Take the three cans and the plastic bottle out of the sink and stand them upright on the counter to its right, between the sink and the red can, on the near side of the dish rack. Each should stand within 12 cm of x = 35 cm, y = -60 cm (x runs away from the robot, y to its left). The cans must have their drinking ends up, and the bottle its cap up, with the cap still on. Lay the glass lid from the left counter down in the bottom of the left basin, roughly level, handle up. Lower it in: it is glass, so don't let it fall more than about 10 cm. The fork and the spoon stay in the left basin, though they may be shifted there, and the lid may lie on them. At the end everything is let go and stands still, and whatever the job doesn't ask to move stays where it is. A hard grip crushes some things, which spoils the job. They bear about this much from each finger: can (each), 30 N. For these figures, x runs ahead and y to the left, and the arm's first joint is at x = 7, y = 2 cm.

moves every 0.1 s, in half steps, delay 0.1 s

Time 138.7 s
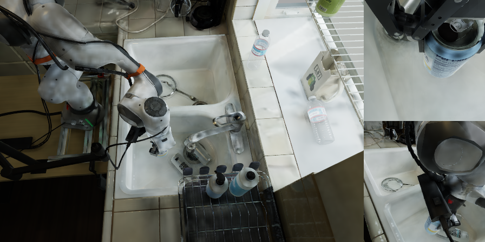C563 R473743338495600503533499595066e393608385

R504500499
R504500499
R504500499
R504500499
R504500499
R504500499
R504500499
R504500499
hold
R505464468501504502500
R508426437503508505500
R507394406504512507500
R505376386507514507500
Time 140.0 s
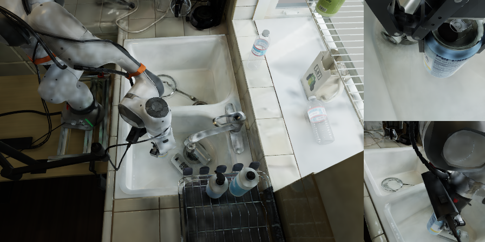C563 R475736332494600504536499593066e393608385

R502376378508512509500
R504382377508510509500
R508398372508510509500
R513412368510510508500
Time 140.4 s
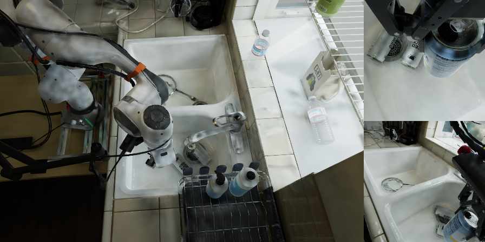C563 R474714312492600505545499589066e394609382

R514442375509510506500
R518464384508508504500
R518478394507506503500
R516490398504506499500
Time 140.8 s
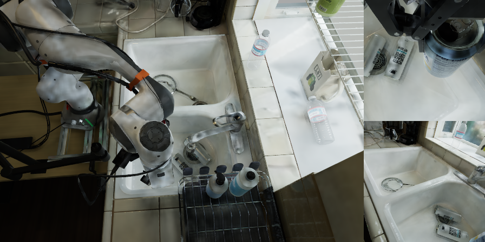C563 R475706296491599506551500586066e400611377

R513494397502506496500
R507496396499506496500
R504502396499508496500
R503510394500508493500
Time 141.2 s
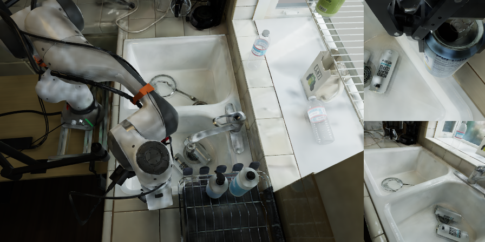C563 R475704283493600504556501583066e406614373

R505516393499508491500
R507518413500504493500
R507530418497502492500
R511540423497502492500
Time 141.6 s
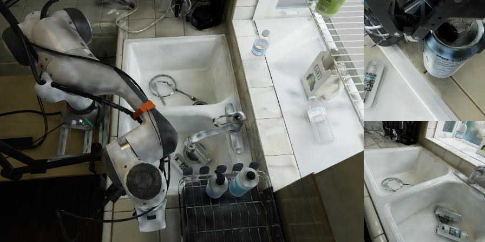C563 R474706270495600502561501579066e411617368

R510544426496502491500
R509544431497500492500
R509536441497500492500
R510534457498498494500
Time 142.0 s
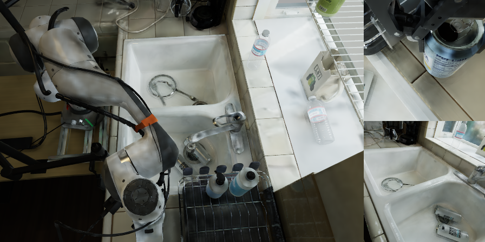C563 R473711263497600501564501577066e414620364

R510532469498496494500
R512532478499494496500
R509532482499494496500
R508532483501494494500
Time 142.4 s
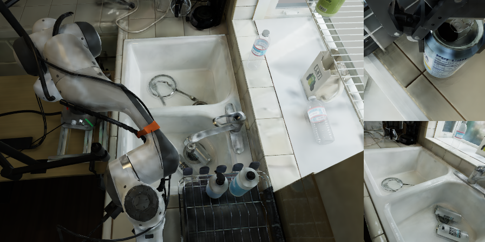C563 R474713262496600500564502577066e415621363

R509532484501494494500
R507532486500494493500
R507528486500494493500
R504522488500496493500
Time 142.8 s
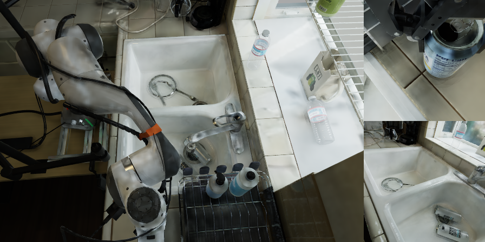C563 R474716261497600500564502577066e416622362

R502518489501496494500
R502516489501496494500
R502516489501496494500
R502516489501496494500
